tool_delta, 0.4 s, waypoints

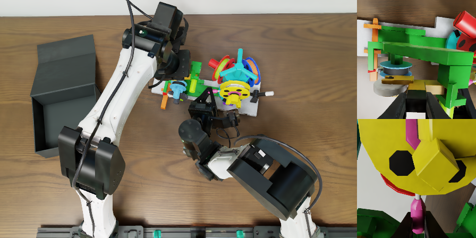R 76 786 355, 25 11 96, 23 96 -17, 11. L -7 720 382, 30 93 22, 95 -28 -13, 16. Camera 915, -2 94 33, 100 2 0

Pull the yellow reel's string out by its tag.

R483500498500498499489 L500500500500500500484
